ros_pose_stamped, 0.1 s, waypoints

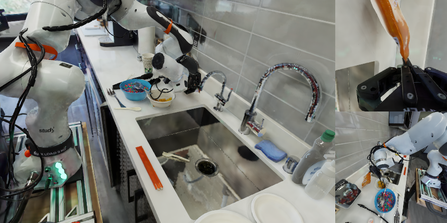R 693 252 99, 79 19 -58, 58 8 81, 2. Camera 110 -602 609, 36 75 -55, 92 -39 7
pose: {position: {x: 0.6926, y: 0.2517, z: 0.0992}, orientation: {x: 0.570, y: 0.683, z: 0.367, w: 0.273}}
gripper: {position: 0.0023}

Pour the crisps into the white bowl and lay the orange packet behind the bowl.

pose: {position: {x: 0.7037, y: 0.2440, z: 0.0874}, orientation: {x: 0.571, y: 0.681, z: 0.357, w: 0.287}}
gripper: {position: 0.0005}
